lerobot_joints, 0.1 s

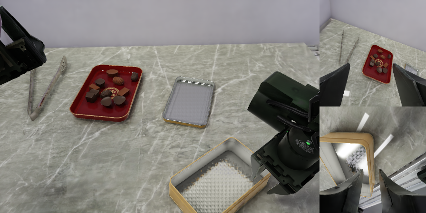R joints 44 62 35 -55 15 100, 136 -181 72, 28 -9 -96, -80 -57 -19, 31. L joints -12 37 26 8 -19 -21, 293 286 262, 99 12 -6, 13 -93 34, 89. Camera -138 12 516, 73 2 -68, 0 -100 -2
{"right_j1.pos": 44.5, "right_j2.pos": 61.6, "right_j3.pos": 34.6, "right_j4.pos": -54.9, "right_j5.pos": 14.9, "right_j6.pos": 99.9, "right_grip.pos": 35, "left_j1.pos": -11.9, "left_j2.pos": 36.8, "left_j3.pos": 25.7, "left_j4.pos": 7.8, "left_j5.pos": -18.8, "left_j6.pos": -20.9, "left_grip.pos": 100}

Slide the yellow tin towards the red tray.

{"right_j1.pos": 45.7, "right_j2.pos": 72.1, "right_j3.pos": 38.7, "right_j4.pos": -54.4, "right_j5.pos": 15.4, "right_j6.pos": 100.6, "right_grip.pos": 34, "left_j1.pos": -11.9, "left_j2.pos": 36.8, "left_j3.pos": 25.7, "left_j4.pos": 7.8, "left_j5.pos": -18.8, "left_j6.pos": -20.9, "left_grip.pos": 100}
